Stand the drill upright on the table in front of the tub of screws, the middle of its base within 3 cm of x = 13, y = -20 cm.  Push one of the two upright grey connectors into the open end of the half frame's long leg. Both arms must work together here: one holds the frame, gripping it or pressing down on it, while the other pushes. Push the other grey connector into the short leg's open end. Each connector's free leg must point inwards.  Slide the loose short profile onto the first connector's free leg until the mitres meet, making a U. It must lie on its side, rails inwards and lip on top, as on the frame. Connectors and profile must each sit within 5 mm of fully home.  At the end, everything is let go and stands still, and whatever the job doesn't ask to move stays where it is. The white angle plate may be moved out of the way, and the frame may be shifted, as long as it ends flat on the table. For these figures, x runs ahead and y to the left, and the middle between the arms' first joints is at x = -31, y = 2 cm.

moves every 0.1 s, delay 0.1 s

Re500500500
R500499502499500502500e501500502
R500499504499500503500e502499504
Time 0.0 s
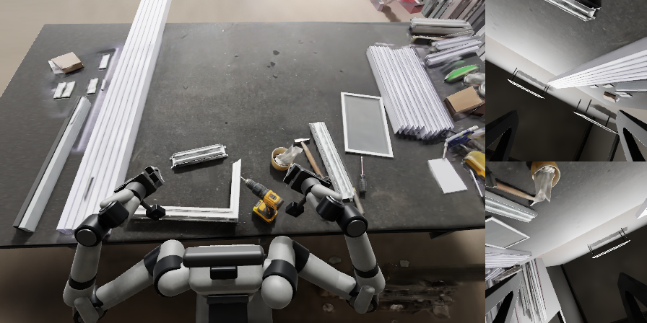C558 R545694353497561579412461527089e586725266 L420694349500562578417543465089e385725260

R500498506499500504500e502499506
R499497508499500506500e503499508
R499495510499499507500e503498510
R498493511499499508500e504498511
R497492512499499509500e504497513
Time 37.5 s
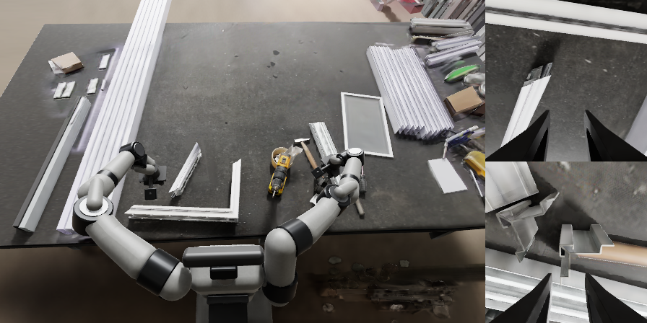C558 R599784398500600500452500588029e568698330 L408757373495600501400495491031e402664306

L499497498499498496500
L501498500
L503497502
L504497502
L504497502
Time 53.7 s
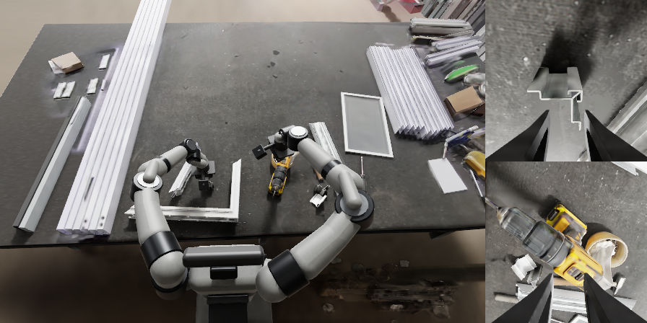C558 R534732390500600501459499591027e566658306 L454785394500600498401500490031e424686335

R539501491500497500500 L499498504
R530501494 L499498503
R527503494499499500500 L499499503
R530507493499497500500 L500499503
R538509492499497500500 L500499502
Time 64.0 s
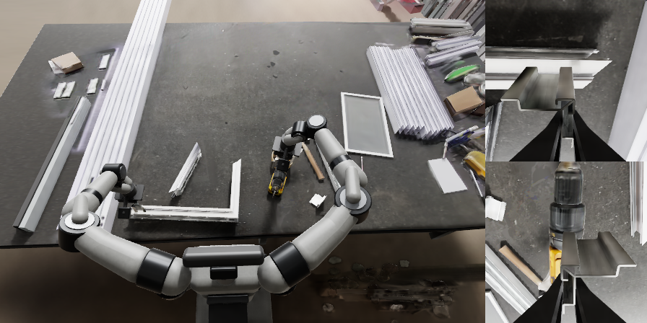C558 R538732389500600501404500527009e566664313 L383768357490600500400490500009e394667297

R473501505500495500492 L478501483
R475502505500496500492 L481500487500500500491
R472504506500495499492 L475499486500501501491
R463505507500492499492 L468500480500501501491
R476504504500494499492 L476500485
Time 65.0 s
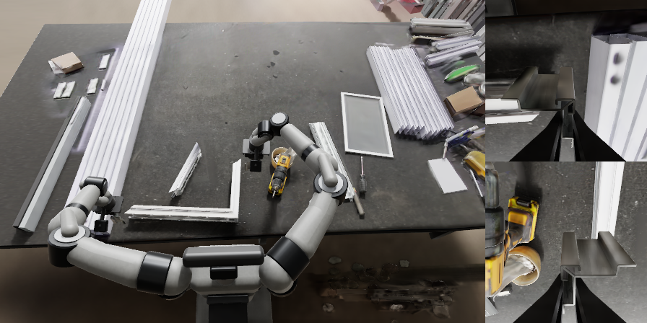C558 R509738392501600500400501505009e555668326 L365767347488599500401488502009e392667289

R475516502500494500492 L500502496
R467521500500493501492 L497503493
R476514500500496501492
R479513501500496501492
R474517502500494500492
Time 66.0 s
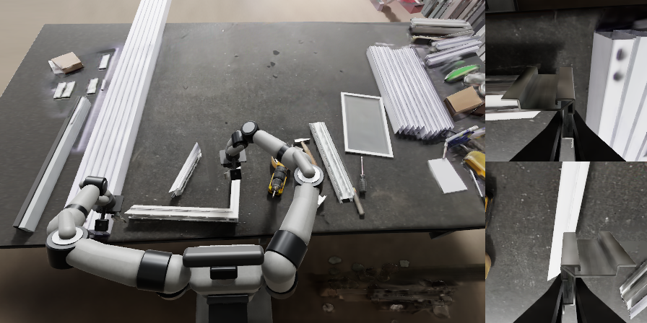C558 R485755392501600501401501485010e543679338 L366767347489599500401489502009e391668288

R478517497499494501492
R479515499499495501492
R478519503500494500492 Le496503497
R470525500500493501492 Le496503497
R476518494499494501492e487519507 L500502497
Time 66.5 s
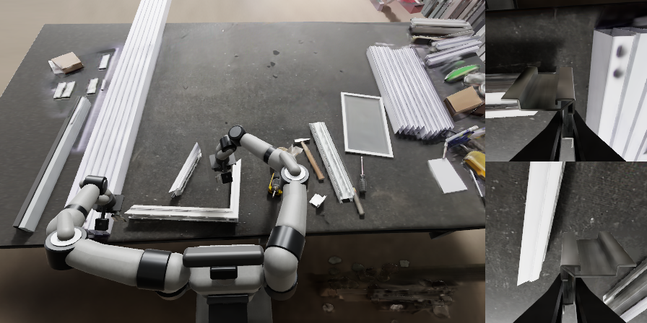C558 R475764393502600501403502476010e535687342 L366767348489599501401488502009e390669288

R479516496499494501492 L499502497
R481521501500493500492 L500498502
R476529499499492500492 L501498502
R480520495498494501492
R487519496
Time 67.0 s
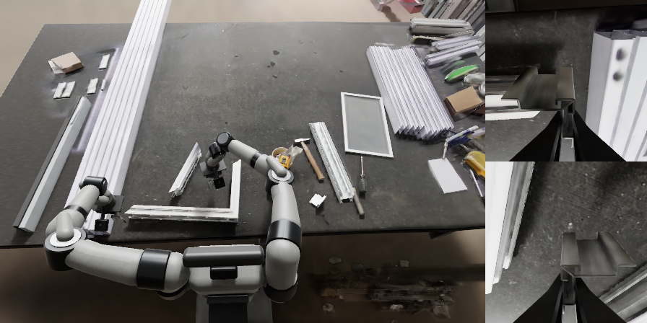C558 R464777391502600500407501464010e526698345 L366767347488599501401488502009e390669287

R494522500
R496526499
R494522497
R493514499
R495506500
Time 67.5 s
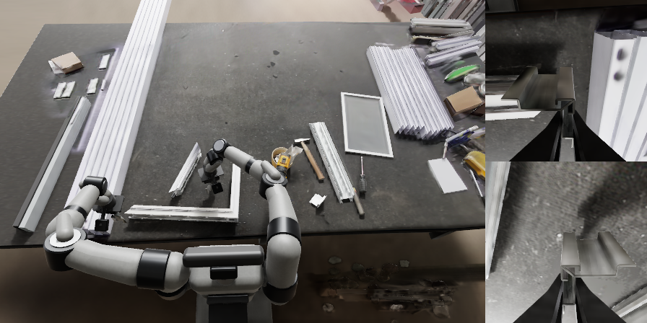C558 R462786391501600500407501463010e522704346 L366767347489599500401489502009e390669287

R497506500
R499507501
R499509500 Le496504498
R498508500 Le496504498
R498506500 L498503497
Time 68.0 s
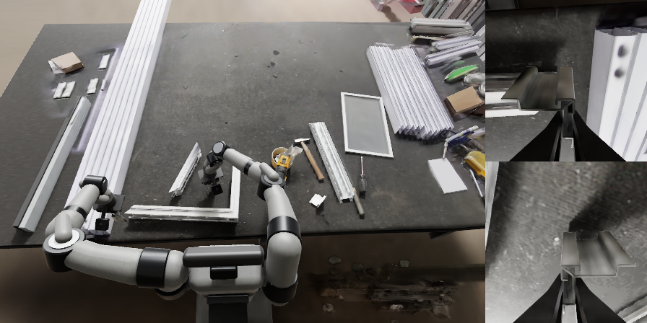C558 R462790391501600500407501464010e521707345 L367766348489599501401489502009e389669287

R497506499 L498503497
R498506500 L500499503
R498504500 L500498503
R499503499 L500499502
R499503499
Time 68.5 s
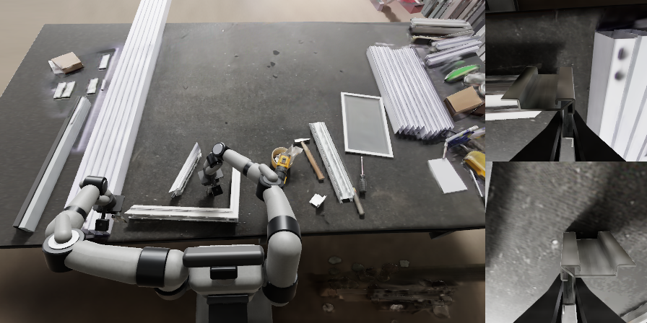C558 R462792391501600500407501463009e520708345 L366767347489599500401489502009e389670287

R499503499
R499503499
R499503499
R499503499
R499502499
R499502499
R499503499
R499502499
R499502499
R499502499
R499502499500500501520
R499502499500500501520
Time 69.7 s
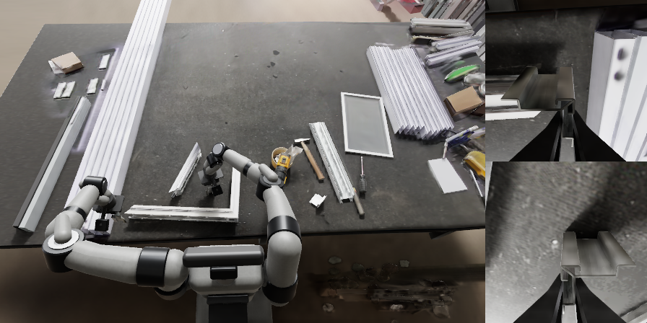C558 R462792391501600500407501463012e520708345 L366767347489599500401489502009e389670287

R500502499500500500515
hold
R501498502
R501499502
hold
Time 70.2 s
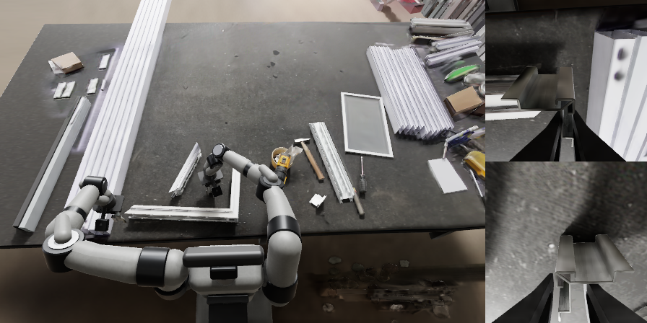C558 R461793390500600499407500463027e520708345 L366767347489599500401489502009e389670287

hold
hold
R500480500
R500461500
R501458487
R504469471
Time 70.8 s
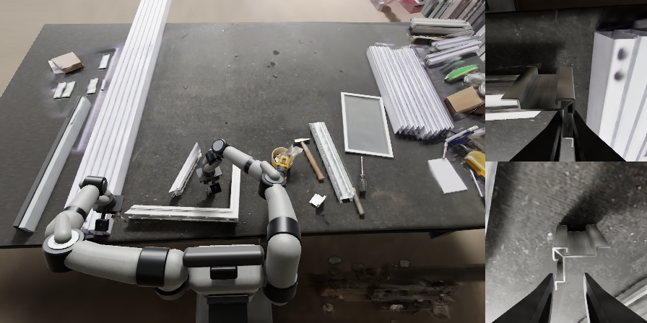C558 R460783389499600500407499463027e523704345 L366767347489599500401489502010e389670287

R507487463
R509497468
R507501468
R505501479
R503500479500503499500
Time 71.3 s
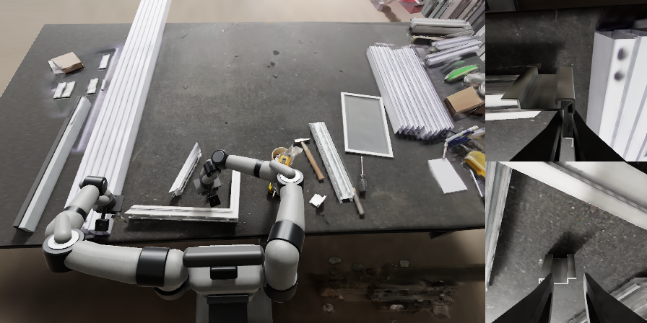C558 R460777370498600500408498461027e536695343 L366767347489599500401489502010e389670287

R504501476500507499500
R504502475498504499500
R503501489498509500500
R504501496498517500500
R506503496498519500507
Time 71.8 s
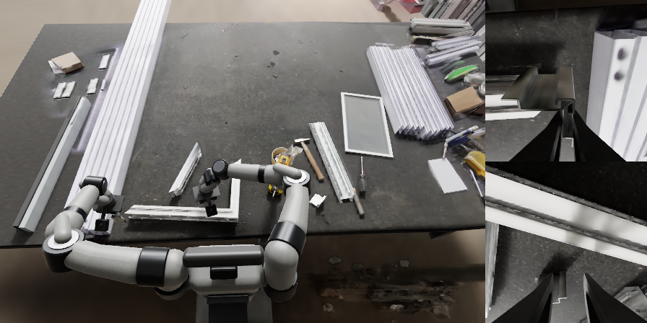C558 R460777364497600499402497479027e541694342 L366767347489599500401489502010e389670287

R504502493497518501507
R503502493497518501507
R504503494497519500500
R503504492496519501500
R503504492496519501500
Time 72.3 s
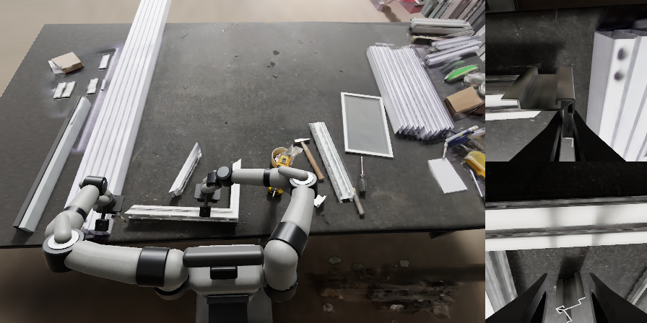C558 R460777362494600498401494509036e545694340 L366767347489599500401489502010e389670287

R503504492496518501505
R501503493496518502505
R500503493496519503505
R501504493496519502500
R501505492496518502500
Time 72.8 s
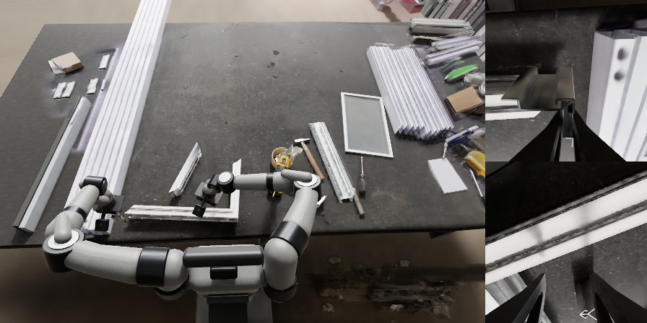C558 R461777360489599495411492546042e549696339 L366767347489599500401489502010e389670287

R500504493497518502500
R500504493497519502506
R500504493496519502506
R500503493496518503506
R500503494497518503500
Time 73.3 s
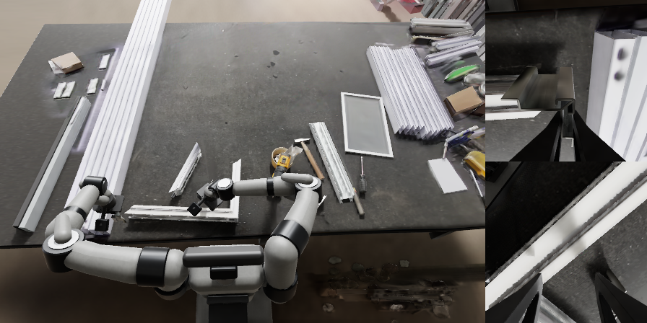C558 R461779358485599495429493570048e550699339 L366767347489599500401489502010e389670287

R499502495497519502500
R498501496497519502500
R497501495497519503505
R495501493497518504505
R496502493497518503506
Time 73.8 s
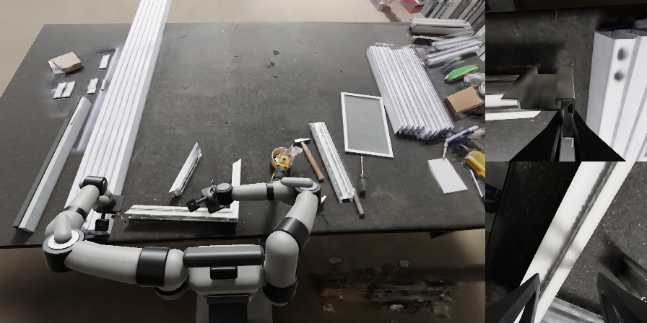C558 R462779356480598498461494592054e550708338 L366767347489599500401489502010e389670287

R497502494496518503500
R495501493496518503500
R496502493497518503500
R496502491496518503505
R496502492496518503505
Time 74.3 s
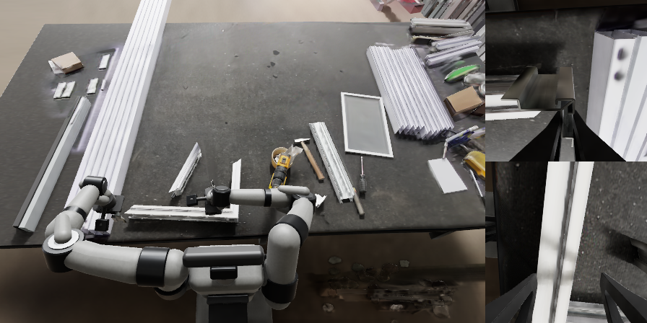C558 R462780355477597502492496600058e549721337 L366767347489599500401489502010e389670287

R496502494497510503500
R496501496
hold
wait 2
R499511502
R498521503500502500500
